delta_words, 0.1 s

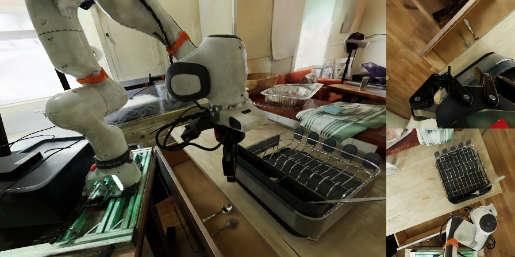R 78 323 354, 4 100 0, 29 -1 96, 58. Camera 497, -5 44 90, 99 11 0

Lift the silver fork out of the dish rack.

R right 40 up 23 near 22 tipnear 3 cw 14 tipright 2 open 1
